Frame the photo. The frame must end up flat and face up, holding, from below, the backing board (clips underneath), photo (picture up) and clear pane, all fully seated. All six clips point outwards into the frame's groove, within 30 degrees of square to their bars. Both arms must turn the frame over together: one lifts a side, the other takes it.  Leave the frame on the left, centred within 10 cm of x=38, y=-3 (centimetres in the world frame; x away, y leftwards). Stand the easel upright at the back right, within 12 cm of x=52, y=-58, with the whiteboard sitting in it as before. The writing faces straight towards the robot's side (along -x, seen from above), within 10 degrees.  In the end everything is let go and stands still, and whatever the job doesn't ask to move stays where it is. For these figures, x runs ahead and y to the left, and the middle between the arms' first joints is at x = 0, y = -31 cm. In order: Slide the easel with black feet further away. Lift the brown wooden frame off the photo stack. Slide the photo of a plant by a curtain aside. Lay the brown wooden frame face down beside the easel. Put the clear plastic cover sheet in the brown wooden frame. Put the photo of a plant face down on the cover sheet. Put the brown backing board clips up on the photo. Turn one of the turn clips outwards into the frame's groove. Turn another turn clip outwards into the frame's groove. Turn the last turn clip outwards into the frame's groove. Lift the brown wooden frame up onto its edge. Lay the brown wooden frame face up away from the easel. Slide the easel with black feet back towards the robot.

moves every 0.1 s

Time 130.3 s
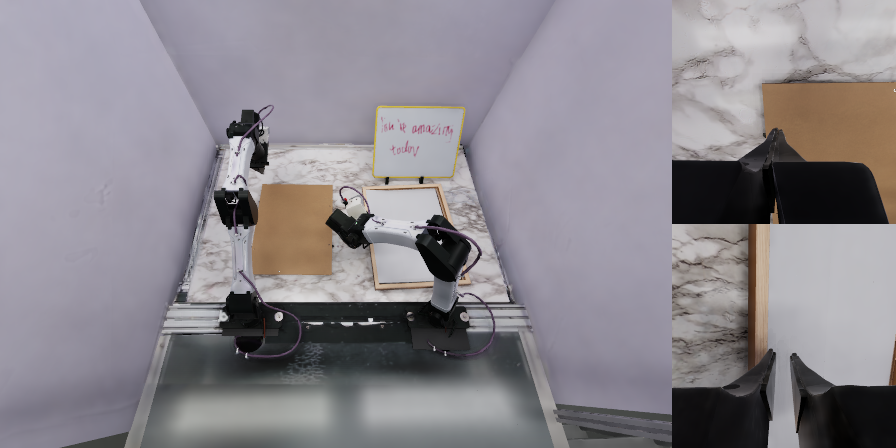C560 R535726373532565569586449509016 L431714432501593537600499499000

R484455508505501514500
R487466509504501510500
R490477507504501507500
R492485506503500504500
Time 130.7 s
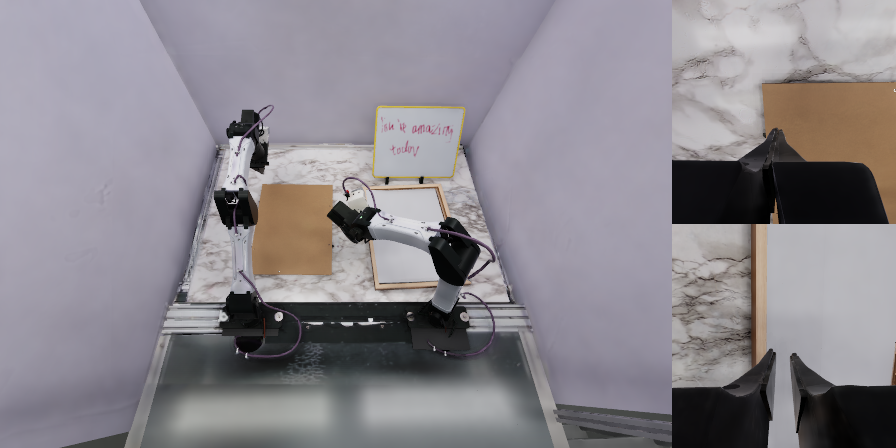C560 R533719374527567569589455508016 L431714432501593537600499499000

R492487505503500504500
R492487506504500504500
R492487506504500504500
R492487507504500504500
